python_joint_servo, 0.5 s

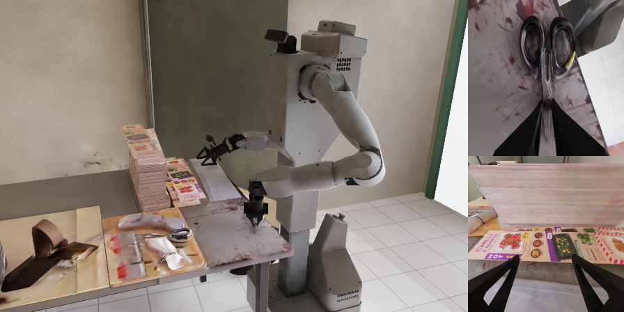R joints 31 -3 -2 126 -3 -27 0, 439 -244 145, 92 -1 -38, -1 -100 0, 89. L joints 3 61 -40 -112 -23 11 68, 342 252 18, -10 -24 -97, -91 41 0, 16. Camera 981 1690 899, -33 -88 -34, -94 35 0
right.servo_j([0.549, -0.051, -0.033, 2.191, -0.058, -0.464, -0.002])
right.gripper.move(0.089)
left.servo_j([0.056, 1.064, -0.699, -1.955, -0.405, 0.195, 1.190])
left.gripper.move(0.016)

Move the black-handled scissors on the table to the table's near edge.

left.servo_j([0.056, 1.060, -0.700, -1.952, -0.408, 0.192, 1.189])
left.gripper.move(0.056)
